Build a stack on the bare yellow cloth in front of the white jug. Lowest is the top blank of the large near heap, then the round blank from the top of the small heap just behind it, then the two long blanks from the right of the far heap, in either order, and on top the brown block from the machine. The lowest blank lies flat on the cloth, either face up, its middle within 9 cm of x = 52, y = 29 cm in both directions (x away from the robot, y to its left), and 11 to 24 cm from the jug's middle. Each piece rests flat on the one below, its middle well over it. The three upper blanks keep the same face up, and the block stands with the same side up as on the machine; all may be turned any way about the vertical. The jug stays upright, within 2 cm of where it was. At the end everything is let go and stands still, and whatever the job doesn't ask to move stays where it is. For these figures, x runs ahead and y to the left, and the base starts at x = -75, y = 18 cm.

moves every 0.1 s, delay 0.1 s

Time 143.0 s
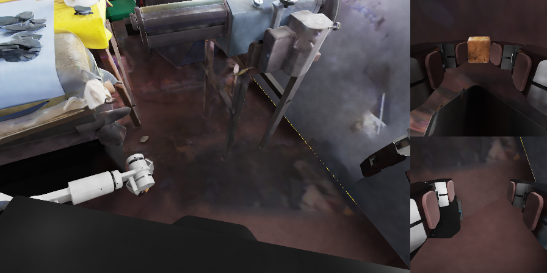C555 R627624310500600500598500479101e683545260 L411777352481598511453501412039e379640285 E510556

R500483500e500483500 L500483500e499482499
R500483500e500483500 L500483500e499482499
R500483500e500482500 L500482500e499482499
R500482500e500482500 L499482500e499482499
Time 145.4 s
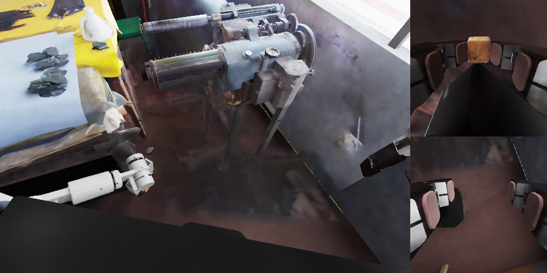C556 R627625304500600500598500478101e683546254 L410778348481598511452501412039e379641281 E510556

R500483500e500483500 L500482500e499482499
R500483500e500483500 L500483500e499482499
R500482500e500482500 L500483500e499482499
R500483500e500482500 L500482500e499482499
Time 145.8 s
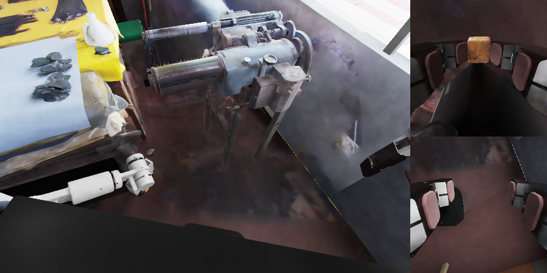C555 R623625305500600500598500478101e679547255 L406778349481598511453501412039e375641282 E510556

R500483500e500483500 L499482500e499482499
R500482500e500483500 L500483500e499482499
R500482500e500482500 L500483500e499482499
R500483500e500482500 L500482500e499482499
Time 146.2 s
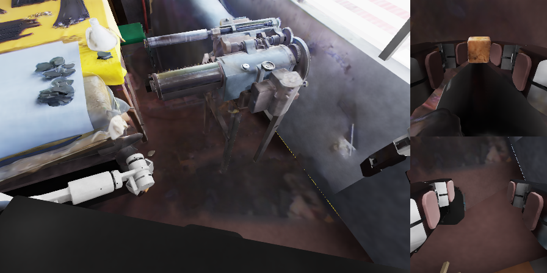C556 R629625308500600500598500480101e686547258 L412778347481598511454501411039e382641280 E510556

R500483500e500483500 L500482500e499482499
R500485500e500486500 L500486500e499485499
R500492500e500492500 L500493500e500492499
Re500498500 Le501496499
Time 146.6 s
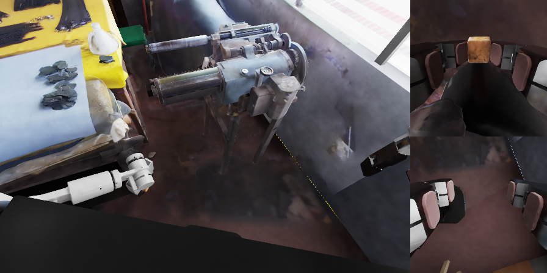C556 R626626305500600500598500478101e682547254 L410779349481598511452501412039e378642282 E510556

Re500499500 Le500498499
Re500500500 Le499500499
Re500500500 Le499500499
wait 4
L504494502500501499500
L508488503499501498500
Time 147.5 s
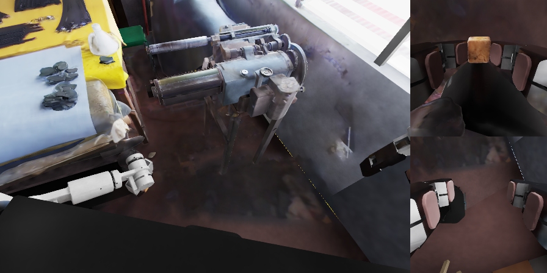C556 R626627305500600500598500478101e682548254 L410779349482598511452501412039e378642282 E510556

L512478506498502496500
L516470509497504494500
L519463513497505493500
L518458513497504494500
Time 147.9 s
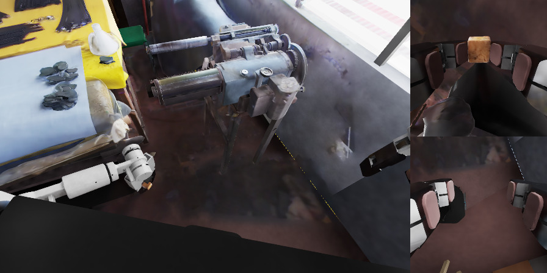C556 R626627305500600500598500478101e682548254 L417770350489599507448501415039e375641285 E510556

L515456513497504495500
L513456511497505495500
L507457510499504497500
L502459508500503498500
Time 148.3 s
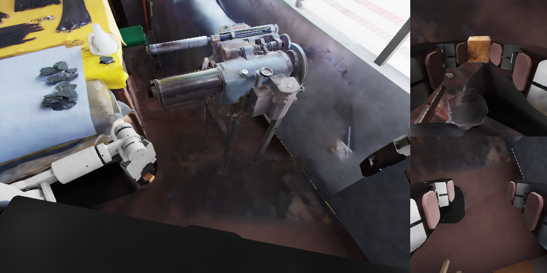C556 R626627305500600500598500478101e682548254 L423751354497600503443501418039e371636292 E510556

L502458506499503498500e488486515
L501455506499503499500e489485517
L500453507500503499500
L501453505500503499500
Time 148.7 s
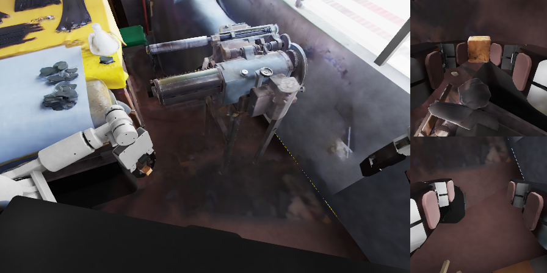C556 R626627305500600500598500478101e682548254 L423733356499600501439500421039e367631298 E510556

L500452505
L501451506501503499500
L501452506501504499500
L500453506500503500500
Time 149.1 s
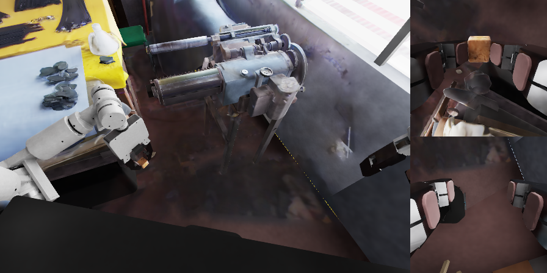C556 R626627305500600500598500478101e682548254 L423712357500600501435501424039e367626304 E510556

L499451506500503500500
L499450506501504500500
Re504481493 L499450506502504499500e508467506
Re504478493 L499449504502504498500e520473499
